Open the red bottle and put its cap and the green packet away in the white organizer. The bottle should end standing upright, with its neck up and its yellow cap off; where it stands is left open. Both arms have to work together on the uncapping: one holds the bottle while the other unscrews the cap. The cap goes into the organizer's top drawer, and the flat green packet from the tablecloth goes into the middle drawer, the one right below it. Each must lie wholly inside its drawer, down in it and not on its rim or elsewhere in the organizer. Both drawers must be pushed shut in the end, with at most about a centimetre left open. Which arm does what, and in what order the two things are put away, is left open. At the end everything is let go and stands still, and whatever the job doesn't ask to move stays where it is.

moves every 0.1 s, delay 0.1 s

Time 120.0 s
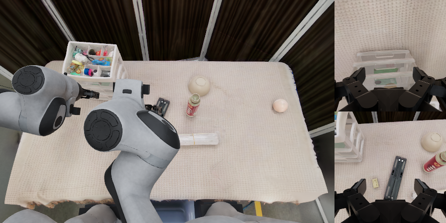C568 R483642309505587550600499492085e547547191 L418666332492593536401488508085e424544216

done
